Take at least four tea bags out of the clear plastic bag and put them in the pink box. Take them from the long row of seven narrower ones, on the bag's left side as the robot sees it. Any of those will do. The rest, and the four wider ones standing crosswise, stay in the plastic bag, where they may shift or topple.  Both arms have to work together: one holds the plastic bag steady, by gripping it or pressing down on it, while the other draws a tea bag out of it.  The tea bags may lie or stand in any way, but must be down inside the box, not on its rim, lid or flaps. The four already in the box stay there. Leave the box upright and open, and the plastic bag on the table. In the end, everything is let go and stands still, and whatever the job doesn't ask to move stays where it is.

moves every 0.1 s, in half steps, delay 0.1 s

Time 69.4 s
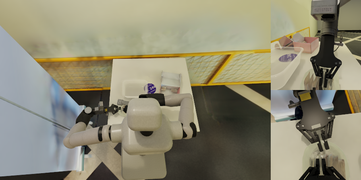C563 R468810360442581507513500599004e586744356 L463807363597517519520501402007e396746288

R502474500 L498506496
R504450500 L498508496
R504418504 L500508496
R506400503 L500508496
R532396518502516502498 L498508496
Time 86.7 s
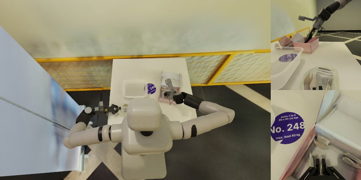C563 R565809404481580556595500532012e634721320 L464807363597517519520500402007e396746288

R498442500 L500506496
R464416502496484504500 L500506496
R431408498493468507500 L500506496
R410410503495464509500 L500506496
R400420502495464509500 L500506496
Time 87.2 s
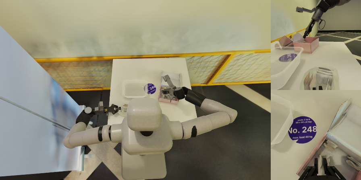C563 R554792402469583547587506548011e634718322 L463807363597517519520500402007e396746288

R395426498493464509500 L500506496
R395428498493464509500 L500506496
R436454504498480504500 L500506496
R479480507 L500506496
L500506496
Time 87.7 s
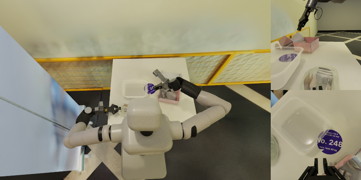C563 R535780402456583535574512566011e629718332 L463807363597517519520500402007e396746288

L500506496
L500506496
L500506496
L500506496
L500506496
R490504497498496502500e495502507 L500506496
R459516493496488504500e483510524 L500506496
R421534483495478505500e465522546 L500506496
R385550465491468507500e447534563 L500506496
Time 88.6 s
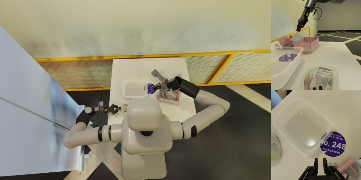C563 R527782400451582530568515572011e624720337 L463807363597517519520500402007e396746288

R361560448487462510500e430542571 L500506496
R349564429485456512500e416548570 L500506496
R342564410485452512500e405552566 L500506496
R351560397487454510500e400550556 L500506496
R364552391487456508500e400546544 L500506496
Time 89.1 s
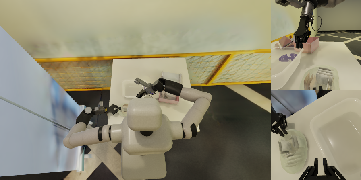C563 R494795385439579502538527588011e608729351 L463807363597517519520500402007e396746288

R387540397489460505500e409540533 L500506496
R416530417493470505500e428530521 L500506496
R451518445496482502500e457518509 L500506496
R481510478498492500500e482508502 L500506496
R497504494 L500506496
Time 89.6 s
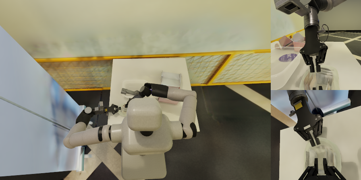C563 R473802366438576481513534593011e590737358 L464807363597517519520500402007e396746288

L500506496
L500506496
L500506496
L500506496
L500506496
L500506496
L500506496
R496502502490500501500 L500506496
R493504505480500502500 L500506496
R491504509476502503500 L500506496
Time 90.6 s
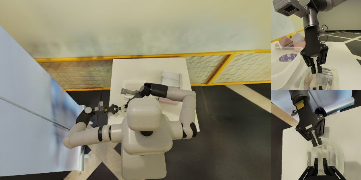C563 R472803365438575476512539591011e589737358 L464807363597517519520500402007e396746288

R489504509476502505500 L498506496
R491508509488502501500 L500506496
R495514507 L500506496
R496512498 L500506496
R498512498 L500506496
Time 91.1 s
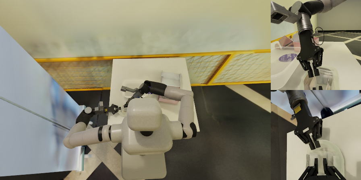C563 R471805366436570468512550586011e585738359 L464807363597517519520500402007e396746288

R498508498 L498506496
R498508496502500502500 L500506496
R498508496506500501500 L500506496
R499506494 L500506496
R497506494512498499500 L500506496
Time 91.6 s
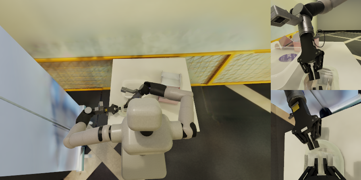C563 R470807366436571470512548587011e585739359 L464807363597517519520500402007e396746288

R498508496520500498500 L498506496
R497504492522500497500 L500506496
R497504492524498497500 L500506496
R495504493526498497500 L500506496
R497504492518500498500 L500506496
